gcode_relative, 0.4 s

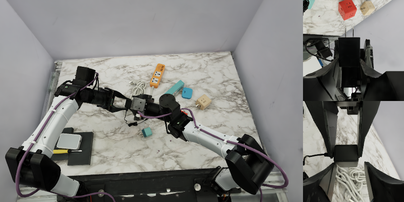R 340 49 210, 42 90 -14, 81 -31 50, 52. L 332 77 228, 14 -72 -68, 82 -30 49, 35. Camera -3 -21 889, 45 -1 -89, -6 -100 -1

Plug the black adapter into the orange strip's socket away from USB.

T1 G91 G1 X1.8 Y3.9 Z-0.6 A-0.1 B0.0 C-0.2 S50.5
T2 G91 G1 X-0.5 Y-0.1 Z0.1 A-0.3 B0.2 C0.1 S0.0
